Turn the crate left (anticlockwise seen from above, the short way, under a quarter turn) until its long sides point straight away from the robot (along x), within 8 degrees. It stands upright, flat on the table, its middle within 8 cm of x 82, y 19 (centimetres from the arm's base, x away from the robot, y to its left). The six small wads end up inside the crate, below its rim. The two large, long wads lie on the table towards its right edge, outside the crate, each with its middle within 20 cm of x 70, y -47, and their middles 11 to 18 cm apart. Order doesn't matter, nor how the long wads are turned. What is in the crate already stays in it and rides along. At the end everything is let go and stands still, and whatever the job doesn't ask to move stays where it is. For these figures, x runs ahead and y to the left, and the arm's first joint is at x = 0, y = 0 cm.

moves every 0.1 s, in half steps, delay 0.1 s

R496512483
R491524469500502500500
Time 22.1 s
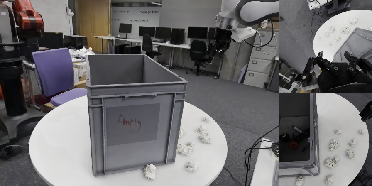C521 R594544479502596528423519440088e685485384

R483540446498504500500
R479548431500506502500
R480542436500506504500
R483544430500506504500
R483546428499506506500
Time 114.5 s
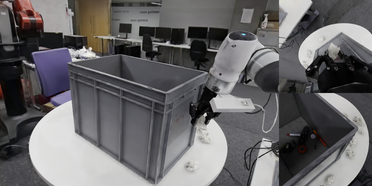C521 R561587406488597523403493477045e680483400

R516334504481494492490
R508336505479494492490
R493342513477494492490
R482346520475494491490
R460364536473494489490
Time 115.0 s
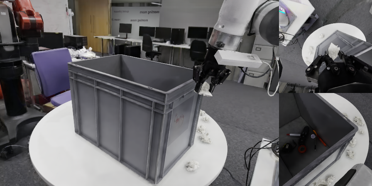C521 R560559410488598517403492479045e688484402

R439382548471494489490
R424424553473494489490
R418458552475492487490
R419482548477492488490
R439490530481490490490
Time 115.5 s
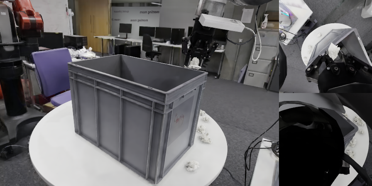C521 R550538423489599504402490482044e676483404

R443504530481490492490
R447514531479490492490
R444524536477492494490
R455520530481492494490
R457534526481490494490
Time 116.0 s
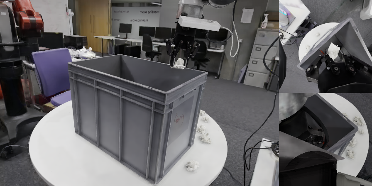C521 R539541432492600497402492483044e661484404

R460544520478490496490
R460556520476490496490
R468544515480490498490
R468550515480490500490
R469556511480492502490
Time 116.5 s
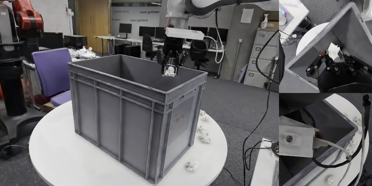C521 R532553440496599489401494484044e648487405

R467566513480492502490
R471554509482492502490
R473560507481492504490
R471564505481492504490
R473572505479492506490
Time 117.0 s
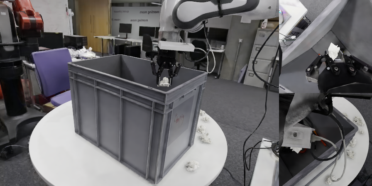C521 R529565444498599484401495484044e640490406

R478558504481492506490
R480564502481494506490
R482566500481494506490
R482576498479494506490
R486562495481494506490
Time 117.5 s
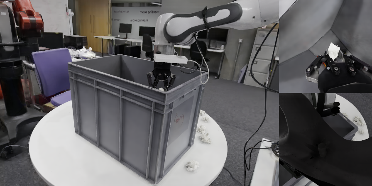C521 R526581448499597477401495484044e632495409

R489568493481494508490
R489570491481494510490
R489578489481494510490
R491562489483496508490
R493566487483496510490
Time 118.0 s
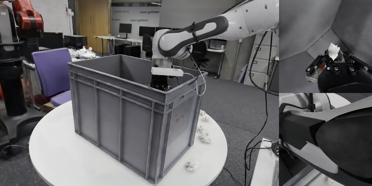C521 R525596450499596472401494484044e626499411

R493568487483496510490
R495576485481496512490
R495562485483496510490
R497566486485496511490
R496568483485498512490
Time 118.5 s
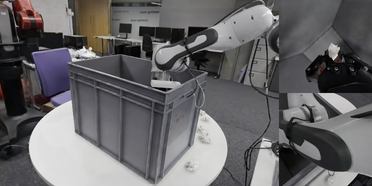C521 R525612451498594467401493485044e621504413

R498576482484498514490
R498562482485498512490
R502564482485498512490
R500566482485498512490
R500568482486498515490
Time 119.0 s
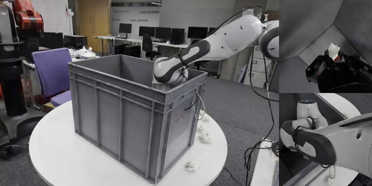C521 R526627451496593464402490486044e617508416

R500554482487498513490
R500548482489500513490
R498536482489500513490
R496530481489500513490
R496524481489500513490
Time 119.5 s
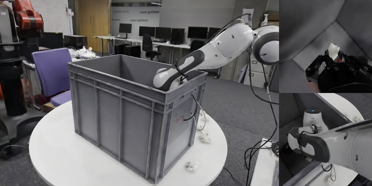C521 R528639451494592461402488487044e614513418

R494518483491498513490
R494508483491498511490
R494504483491498511490
R494502483491500511490
R494504483491500511490
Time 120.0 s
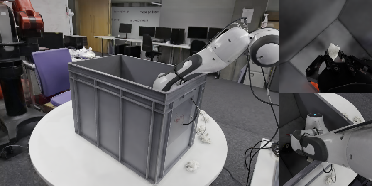C521 R528645451493591460402486487044e612515419

R494506483491500511490
R494506483491500511490
R494500483491498511490
R491494485493498511490
R491488485493498511490
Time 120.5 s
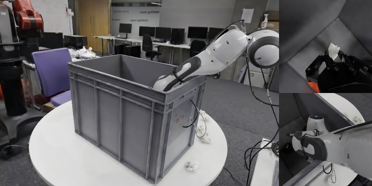C521 R529647450492591459402486488043e611516420

R489486485493500511490
R492486483493500509490
R492486483491500509490
R495486485493498507490
R499488492495498506490
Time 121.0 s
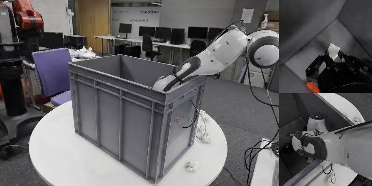C521 R528648449490590458402483488043e612516420

R503488494
R505490494
R502492496
R502496496
hold
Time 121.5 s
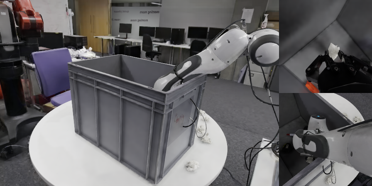C521 R528646449488589456403480487043e613515421

hold
hold
hold
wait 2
R500502502500500500520
R500502502500500500520
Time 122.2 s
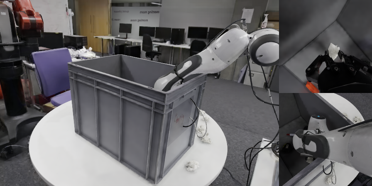C521 R528646448488589456403480487043e613515421

R500502502500500500520
R500502502500500500513
hold
hold
hold
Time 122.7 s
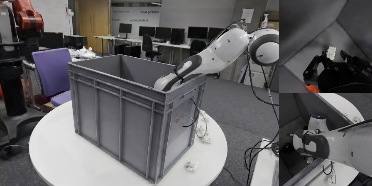C521 R528646448488589456403480487063e613515421

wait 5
R496480502500500498500
R492458501502498498500
R486422503503496494500
R484390502505494492500
R484358502507494489525
R486340503509496487525
R492332499514496485522
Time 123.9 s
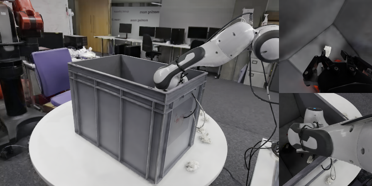C521 R525632449490590457403481484071e616511420

R498332498516498486512
R507334495518498486500
R513336491517500488500
R519338490519500490500
R523338490521500492500
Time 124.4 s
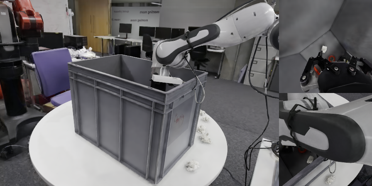C521 R523602449495593463403486479088e625501415

R527340487521502492500
R532340483523502494500
R538340480523502494500
R544342478524502496500
R553346473524502496500
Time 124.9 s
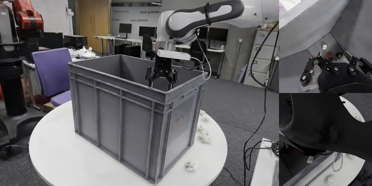C521 R527573446496596473404489475088e636493410

R557348470524502498500
R570358461524502498500
R581366454524502500500
R587396451522500500500
R592426447520500500500
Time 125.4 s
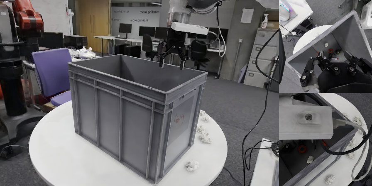C521 R535548440495599484405491472088e650487406

R594450447518500500500
R574474461514502499500
R577494460514502501500
R581506458516500502500
R587514453518498502500
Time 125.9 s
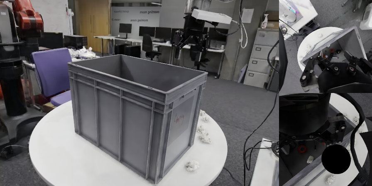C521 R549537431495600492406492468088e668483403

R568512461516500504500
R566526465514500505500
R563544470513500507500
R568560469515498508500
R553550475513500507500
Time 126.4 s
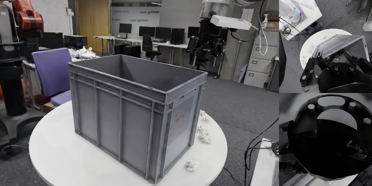C521 R561541424495600497407494463088e682483401

R546558479513498507500
R540568484513498507500
R537582488513498507500
R529568491513498507500
R525570494511498507500
